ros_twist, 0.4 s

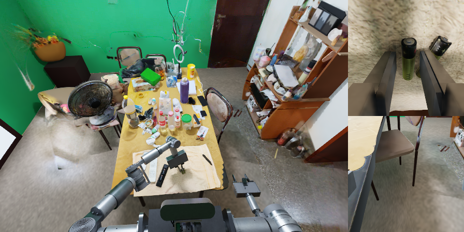R 366 -436 72, 92 -2 -38, -2 -100 1, 80. L 457 -20 24, -35 -26 -90, 36 -92 12, 17. Camera -63 36 1266, 66 -2 -75, -5 -100 -2

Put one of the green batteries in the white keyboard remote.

right_twist: {linear: {x: 0.000, y: 0.000, z: 0.000}, angular: {x: 0.00, y: 0.00, z: 0.00}}
right_gripper: {position: 0.080}
left_twist: {linear: {x: -0.003, y: -0.002, z: -0.003}, angular: {x: -0.01, y: 0.01, z: 0.01}}
left_gripper: {position: 0.000}
